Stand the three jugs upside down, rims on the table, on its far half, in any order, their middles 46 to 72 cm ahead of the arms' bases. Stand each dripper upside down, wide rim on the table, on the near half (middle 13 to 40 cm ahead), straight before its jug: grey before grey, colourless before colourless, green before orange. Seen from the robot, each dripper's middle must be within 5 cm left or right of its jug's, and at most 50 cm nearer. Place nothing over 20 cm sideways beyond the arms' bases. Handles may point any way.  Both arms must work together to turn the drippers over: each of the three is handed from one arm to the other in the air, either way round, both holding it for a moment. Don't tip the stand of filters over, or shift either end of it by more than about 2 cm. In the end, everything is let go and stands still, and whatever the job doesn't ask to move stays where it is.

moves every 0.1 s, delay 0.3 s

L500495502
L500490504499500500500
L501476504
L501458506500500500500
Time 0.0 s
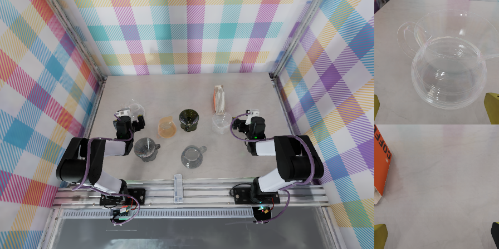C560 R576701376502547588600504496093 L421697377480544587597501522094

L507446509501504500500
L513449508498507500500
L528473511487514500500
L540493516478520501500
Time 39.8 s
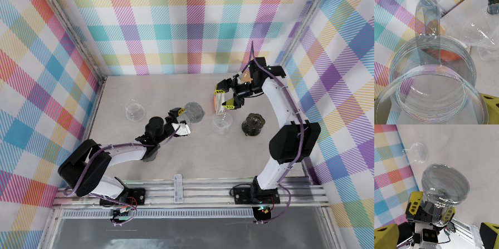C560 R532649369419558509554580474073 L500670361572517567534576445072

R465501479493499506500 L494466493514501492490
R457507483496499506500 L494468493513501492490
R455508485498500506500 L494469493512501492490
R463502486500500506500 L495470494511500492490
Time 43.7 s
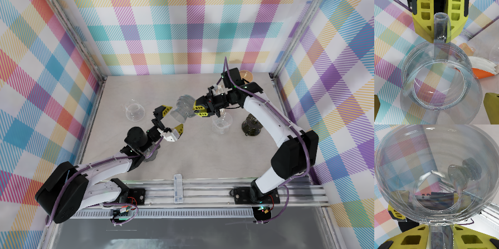C560 R504652357413550499549585479015 L489653351574491567544582464093

R476538583560497479490 L490545569472492529500
R477535583559497479490 L482552576464491533500
R477531581559498478490 L469548569460491534500
R478527579559499478490 L459546558457493532500
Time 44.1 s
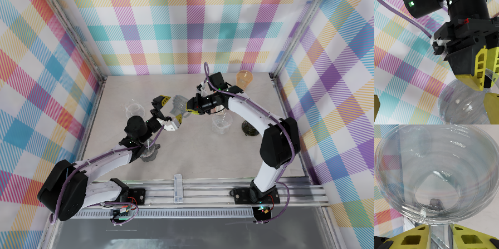C560 R496671371425564515566573516015 L487647366568500573539585464093

R478521575557500478490 L447554539453494530500
R479517571556501478490 L440561525450495527500
R485515563549503480490 L435576507448496524500
R489512556544504483490 L434585496447498520500
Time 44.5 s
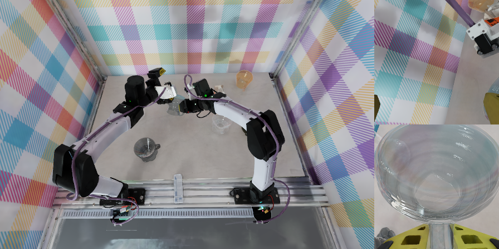C560 R490684382435569532574548547015 L477640391555526579528584453093

R495511548534506490490 L433598484446499515500
R499513542527507495490 L434602479447499511500
R502517537520508499490 L435604468447500506500
R502520534517508501490 L438600462447500502500
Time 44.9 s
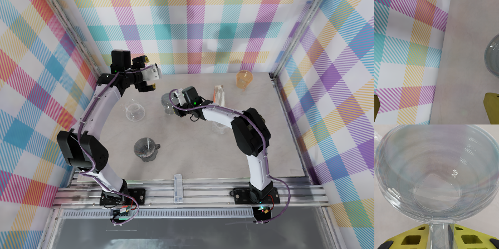C560 R483695389444567549575515565015 L456644403538559572519571432093

R504522529513509501490 L443586453449500498500
R506523526510509500490 L448573447452500495500
R509521522507510499490 L462553445458501492500
R510521520505510498490 L474538447464501491500
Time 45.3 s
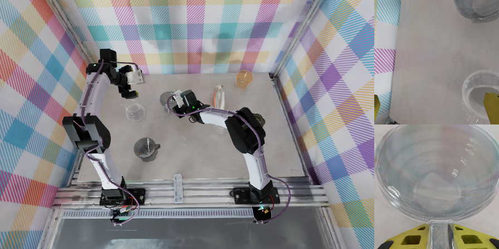C560 R481699393444561556574505568015 L431665404527584547520543412093

R511520519504510497490 L493531455471502491500
R511520518504510497490 L505531461475502491500
R512520518504510497490 L512532467478503491500
R512520518504510497490 L512531472480502491500
